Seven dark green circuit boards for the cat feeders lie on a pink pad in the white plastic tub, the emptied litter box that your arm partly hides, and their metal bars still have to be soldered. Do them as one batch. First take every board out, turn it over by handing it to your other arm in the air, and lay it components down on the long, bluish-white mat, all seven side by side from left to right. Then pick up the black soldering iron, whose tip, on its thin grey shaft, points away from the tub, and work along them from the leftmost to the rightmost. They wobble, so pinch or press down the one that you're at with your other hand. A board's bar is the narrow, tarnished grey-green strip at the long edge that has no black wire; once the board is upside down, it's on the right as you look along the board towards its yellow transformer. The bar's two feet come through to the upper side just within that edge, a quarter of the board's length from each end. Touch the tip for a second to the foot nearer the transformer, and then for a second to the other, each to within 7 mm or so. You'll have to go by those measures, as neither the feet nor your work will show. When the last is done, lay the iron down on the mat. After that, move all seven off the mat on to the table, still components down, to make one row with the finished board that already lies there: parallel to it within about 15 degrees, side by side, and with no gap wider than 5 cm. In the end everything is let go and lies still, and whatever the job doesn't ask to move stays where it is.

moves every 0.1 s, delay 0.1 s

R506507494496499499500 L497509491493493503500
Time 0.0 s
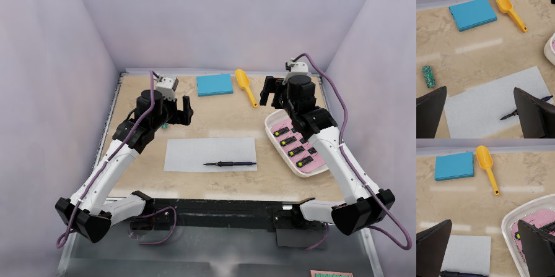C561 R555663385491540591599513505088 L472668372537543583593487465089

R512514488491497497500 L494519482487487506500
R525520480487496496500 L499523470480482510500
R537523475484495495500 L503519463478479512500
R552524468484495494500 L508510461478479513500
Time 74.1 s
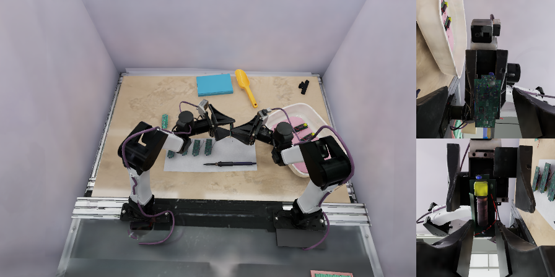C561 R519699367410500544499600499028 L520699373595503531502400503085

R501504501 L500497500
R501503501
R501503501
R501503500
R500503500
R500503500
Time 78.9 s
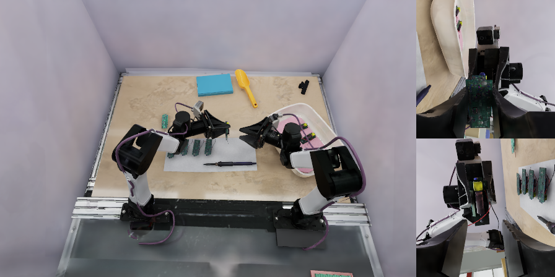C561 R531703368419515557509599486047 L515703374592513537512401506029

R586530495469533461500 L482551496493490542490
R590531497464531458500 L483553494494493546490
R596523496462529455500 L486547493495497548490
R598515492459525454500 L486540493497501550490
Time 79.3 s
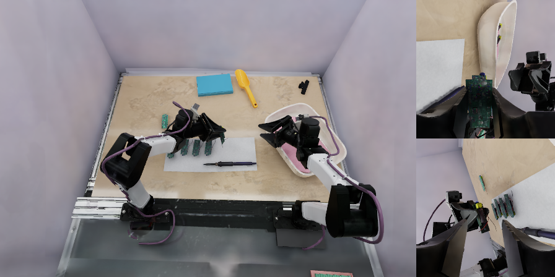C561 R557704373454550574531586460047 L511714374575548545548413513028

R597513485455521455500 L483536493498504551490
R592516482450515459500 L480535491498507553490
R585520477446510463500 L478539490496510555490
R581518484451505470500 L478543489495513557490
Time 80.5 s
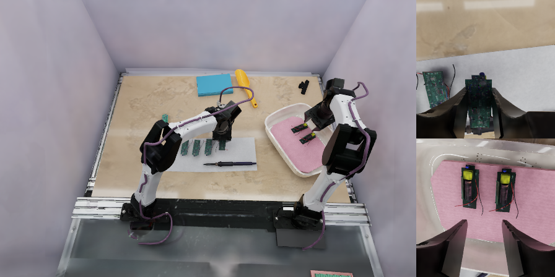C561 R609723385516596523550512414047 L513734375510593536599494489028

R501521490495500499500 L493521494498502508490
R501513491495500499500 L492521493497502508490
R501508491496500499500 L492520492497502508490
R501506491496500499500 L493517492497502507490
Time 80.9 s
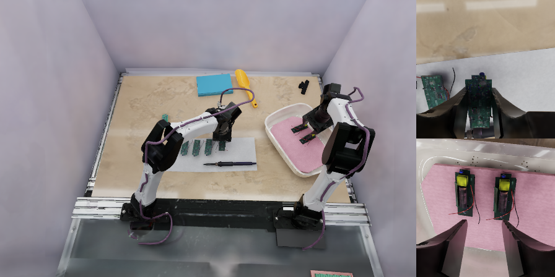C561 R610727385517596522550511414047 L513735375509593536599494489028

R501505490496500499500 L493515493497502507490
R501504490495500500500 L493514493498502507490
R500503489495500500500 L493514493497502507490
R500503489495500500500 L494513493497502507490
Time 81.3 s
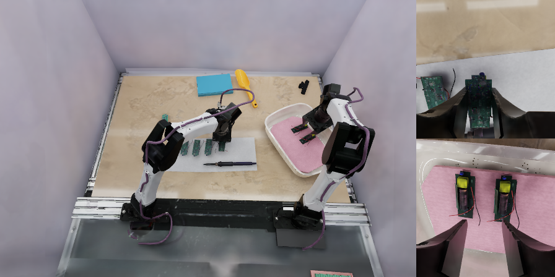C561 R610728385517596523550511414047 L512736375509593536599495489028

R500503490496500500500 L495509493498502505490
R499503491496500500500 L495504495499501503490
R499502494 L497498498
R500500497 L497497499
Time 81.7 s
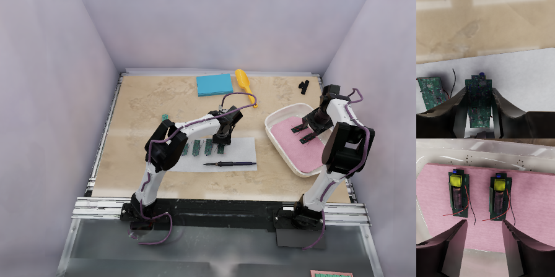C561 R610729382517597519550508414047 L511740373504594534599500487028

L499496500
L500496500
R500499502 L500496501
R501499502 L500496501
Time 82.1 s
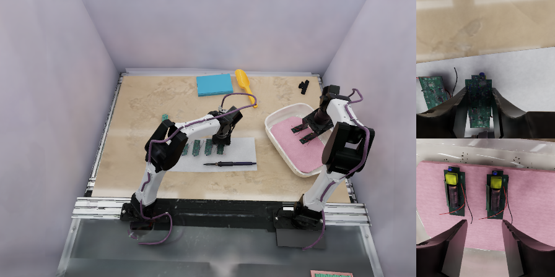C561 R610729382517597518550507414047 L511740373504594534599501487028

R500499502 L500496501
R500499502 L500496501
R500499502 L501496501
R501499502 L501495502
R501499502 L501496502
R501499502 L501497502
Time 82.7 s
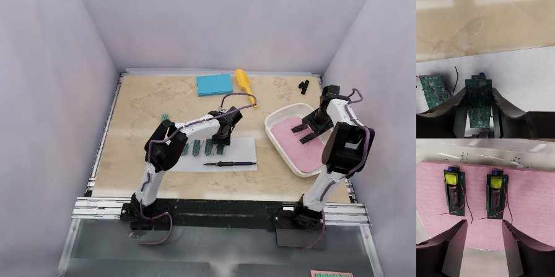C561 R610729382517597518550507414047 L511740373504594534599501487028

R501499502 L501498501
R500499502
R500499502
R500499502
R501506499499500500500
R502512495498500501500
R502521492495500501500
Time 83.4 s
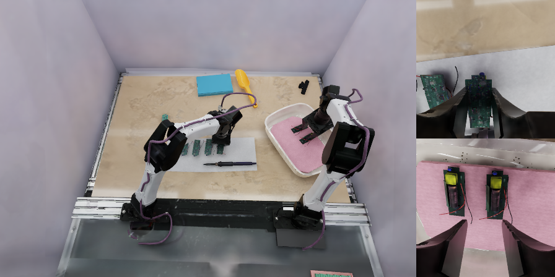C561 R610729382517597517550507414047 L511739373504594534599500487028

R502527490494500502500
R500528489493500502500
R498525489493500502500
R498518492495500502500
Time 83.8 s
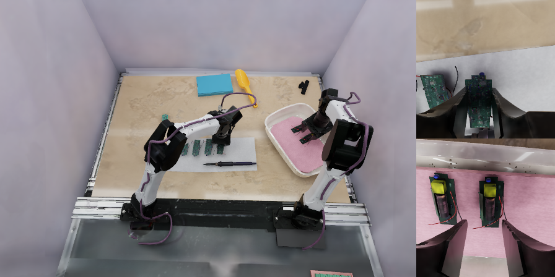C561 R610735380516598512550503413047 L511739373504594534599500487028

R498514493496500501500
R498511494497500501500
R498510494497500501500
R498509494
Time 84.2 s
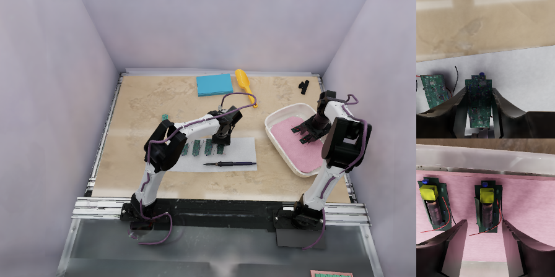C561 R610739379515598509550501413047 L511739373504594534599500487028

R498509494
R498507494
R498507494
R498507493
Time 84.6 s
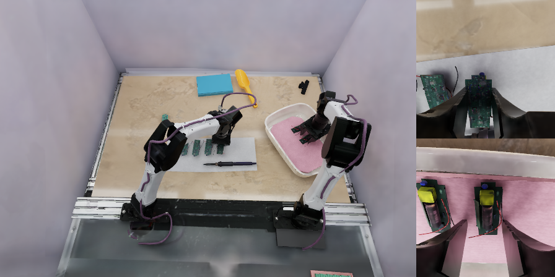C561 R610739379515599509550501413047 L511739373504594534599500487028

R498506494
R498506494
R498505495
R499504496
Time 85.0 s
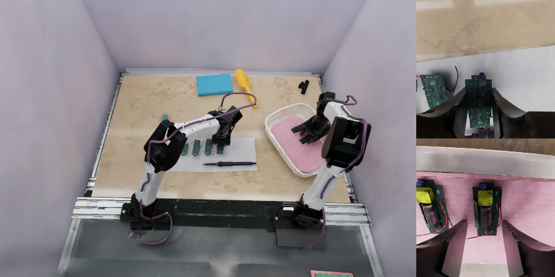C561 R610740379514599509550500413047 L511739373504594534599500487028

R499504496
R499503496498500501463 L500504500499500501490
R499503496498500501463 L500509500
R498503496498500501472 L499512500498499502490
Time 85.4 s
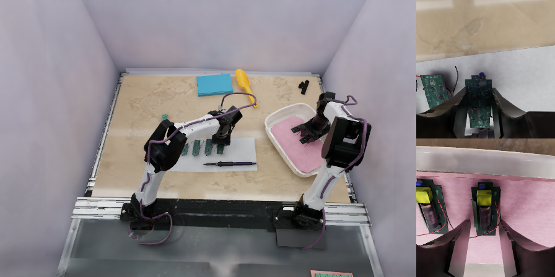C561 R610740379515599508550500413028 L511739373504594534599500487028

R498503497498500501482 L499514499498499502490
R498503497498500501482 L499514499498499502490
R498503497498500501482 L499514499498499502490
R497498493497500501490 L499514499498499502518
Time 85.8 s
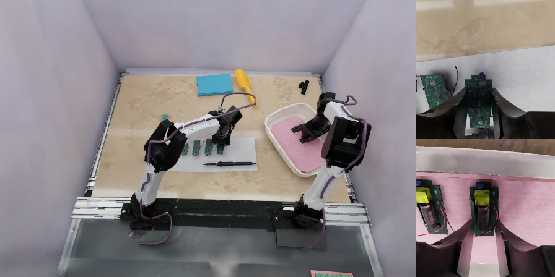C561 R610740379515599508550500413028 L511739373504594534599500487028

R496493489495500502490 L499514499498499502518
R495478487494500502490 L499513499498499502516
R494464484493500502490 L500510500
R494440489495500503490 L501500501500500500500
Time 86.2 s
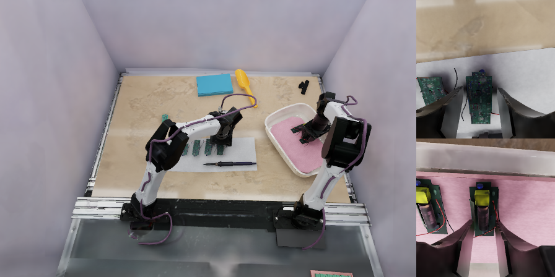C561 R609739375513599503550496413028 L511741373503594533599501487045

R496420500 L502494502501500499500
R489402517516501505490 L503485503503500497500
R480394525529502509490 L504476504504500495500
R451406520542502518490 L506467503504499494500
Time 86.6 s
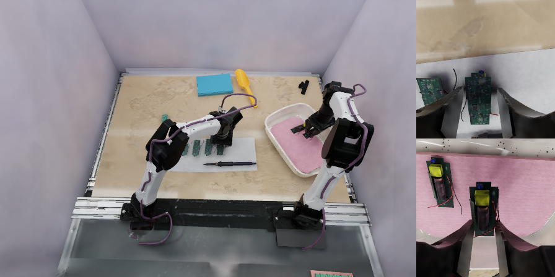C561 R609723378511599505550499413028 L511741373503594533599501487045

R428416520553501524490 L508458503503499493500
R409435512555497531490 L516447506504496481500
R400445512555493534490 L521439508505492469500
R397448516554487537490 L519434505504489454540
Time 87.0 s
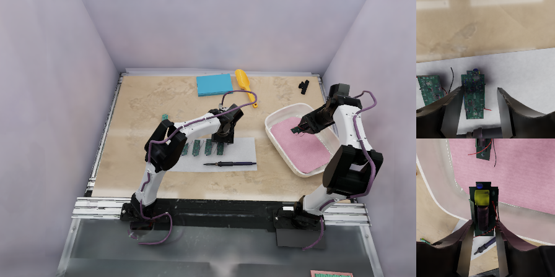C561 R587708374489590543544543421028 L515733374512593536599491490045

R398447515552483539490 L515434505503487444540
R399441512550478540490 L509438503502489440530
R400436507550473541490 L509438502503492437500
R401435499547467540490 L509438499504497438500
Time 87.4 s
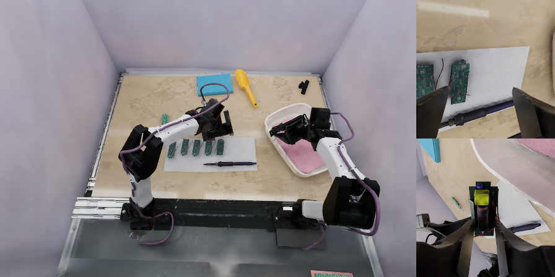C561 R559708372455562564532578447028 L511721375546578542584447508085

R404434491545462539490 L508435496505502439500
R411442485541457537490 L506432495508507442500
R416453479536451535490 L503430492510511444500
R428463478530452530490 L500434488511514450500
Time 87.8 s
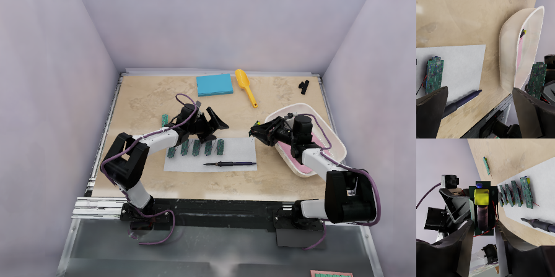C561 R537705371425531559517595473028 L508712376575548545548413513085

R437469477527452526490 L498437485512517454500
R452471482523460520490 L503446486512517463500
R467467491521470515490 L506459486510517470500
R483458495521482511490 L512476486507515480500
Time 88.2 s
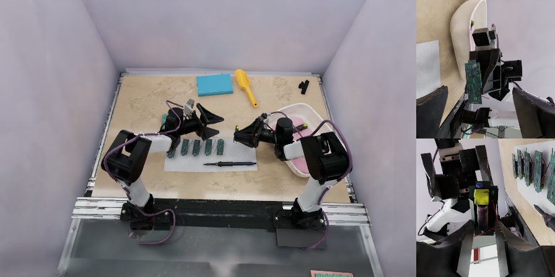C561 R521710368405511531506598481028 L507701377590515541513401507085

R491459496519488508490 L515488487506512486500
R494467495515492506490 L520491488506509492500
R495473496511493504490 L525488490506506494500
R495475498510494504490 L529482490507506496500
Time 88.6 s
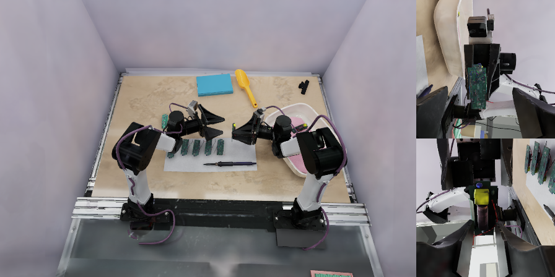C561 R520706368404505526502599489028 L510703376593508535505400508085

R495477498509495503490 L529480493508504496500
R495479499509496503490 L521485497507501497500
R497486498506497502490 L515490499505500498500
R499490498504499501490 L509491499504500498500
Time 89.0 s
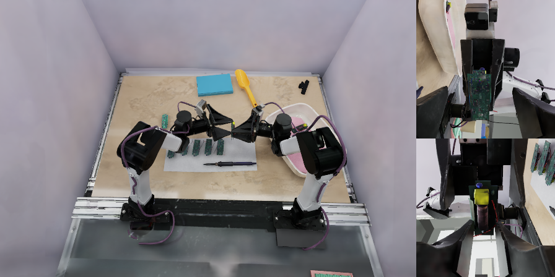C561 R519701367402501522500600496028 L518701374595505531504400506085

R500494500 L506489499505500498500
R500496500 L504489498505500498500
R500496501 L504490497505501498500
R500496501 L504490496505501498500
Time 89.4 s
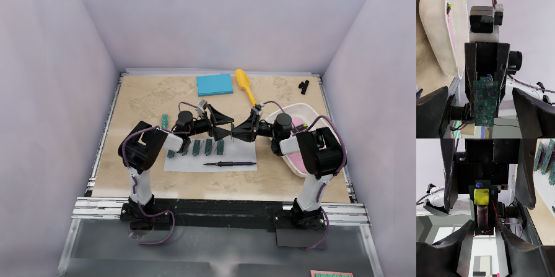C561 R519700367402500521499600497028 L519701375594505532503400506085

L504490496505502498500
L504490496505501498500
R500503501 L502491498504501499500
R500503501 L501493499503500499500
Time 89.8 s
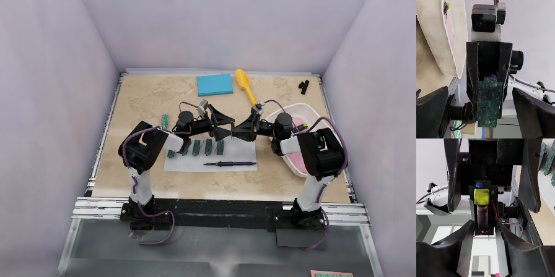C561 R519699367402499521499600499028 L520700374595504532502400504085

R500503501 L500494500
R500503501 L499495500
R500502501 L499496500
R500502501 L499496500
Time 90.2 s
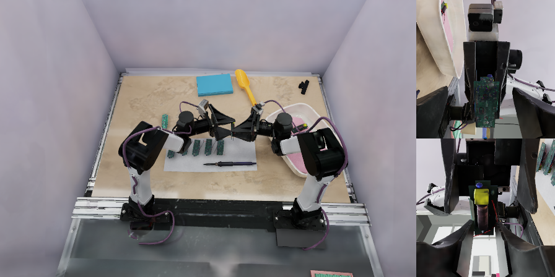C561 R519699367402500521499600498028 L520700374595503531502400503085

L499496500
L499496500
L500498500
hold
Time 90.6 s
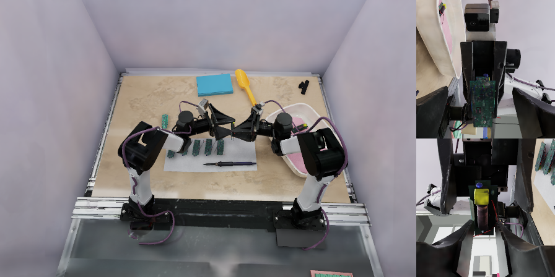C561 R519699367402500521499600497028 L520698374595502532501400502085

hold
hold
L500501500500501500460
L500500500500501500460
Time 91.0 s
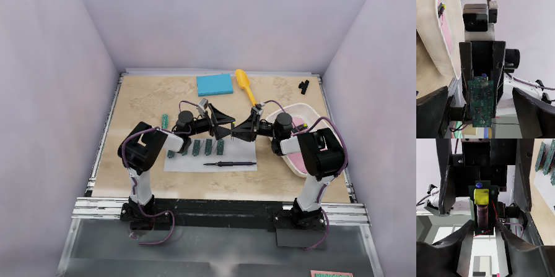C561 R519699367402500522499600497028 L520698374595502532502400501076

L500499500500501500460
L500499500500500500463
L500499500500500500467
L500500500499500500481
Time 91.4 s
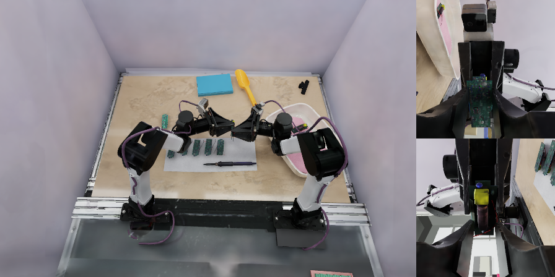C561 R519699367402500522500600497028 L520698374595501532501400501029

L500501499499501501483
L500501499499501501483
L500501499499501501483
hold
R500501500500500500520
R500500500500500500520
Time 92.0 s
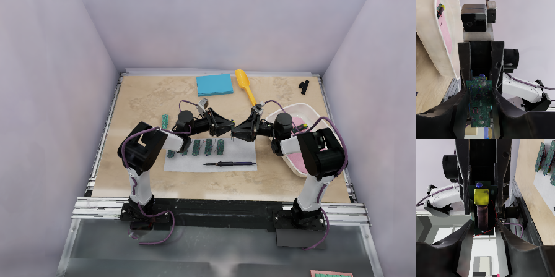C561 R519699367402500522500600497029 L520698374595502532501400501029

R500500500500500500518
hold
hold
hold
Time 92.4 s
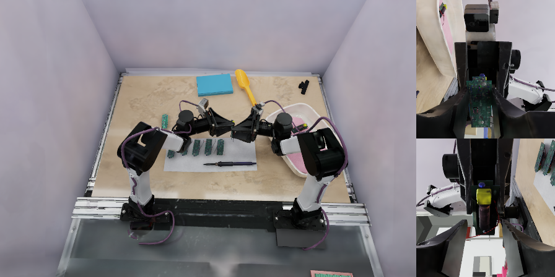C561 R519699367402500522500600497047 L520699374595503532503400502029

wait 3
R505502499 L497500500
R511504499498500499500 L493503500500500500490
R525510503492507496500 L489514503498497506490
R538516505487514493500 L487526504496494511490
R556521507479526487500 L488538503493490520490
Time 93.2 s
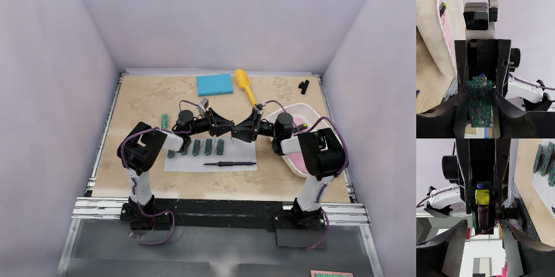C561 R523702368404503526502600493047 L519699374595505532505400501028

R566521508475534482500 L489549502489487527490
R569520510474537476500 L492555499488487533490
R570524511471538472500 L494558496488488537490
R570530510467535469500 L497556494490491540490
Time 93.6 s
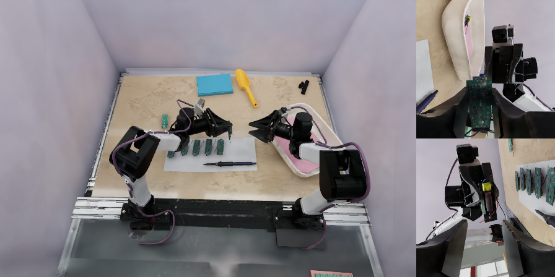C561 R540701373418521553511597479047 L518705375589523540523403507028

R571529510466533467500 L497549495492493542490
R572525507465530465500 L494544496495496544490
R573522502464528464500 L491543494495498545490
R573519498461524463500 L488545492496500547490
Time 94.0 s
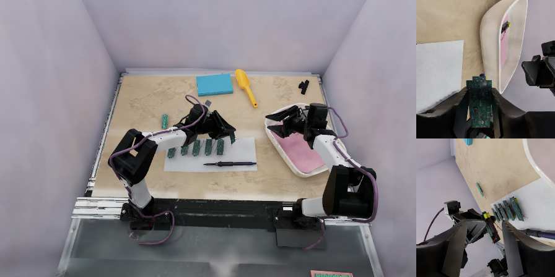C561 R563702382455559567529580448047 L522712375572555542556418510028

R574520496458521463500 L485550491495502549490
R573521495454517464500 L482557490494505552490
R571519492453513465500 L479559489493507554490
R569517498458509469500 L477555489494509554490
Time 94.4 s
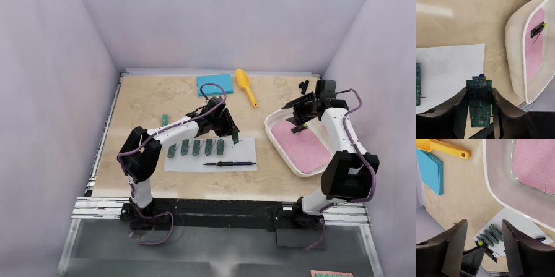C561 R582701391492587549540548422047 L525716375550577540583444505028

R567516503463507474500 L477550489495512553490
R558532507472506480500 L480547490496512548490
R548545510479505485500 L482545492497512544490
R530556500486503492500 L484544493497509535490
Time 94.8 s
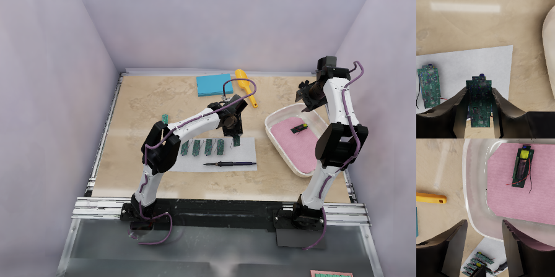C561 R599707400514595527543519412047 L528723376524590537597477493028

R517556498492502496500 L487543496498507528490
R509548494496502498500 L486542495498503520490
R507542493497502499500 L488541497499501513490
R507530493498502499500 L486536495498500511490
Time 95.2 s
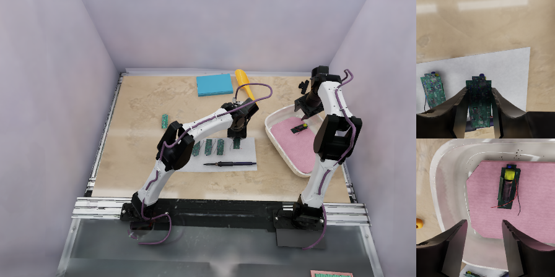C561 R601723399516597519544510411047 L529731376512593536599492486028

R506522492497502499500 L486534494498499510490
R506515492497503499500 L486532493497499510490
R506510492497503499500 L486532493497499510490
R506508492497503500500 L486531493497499510490
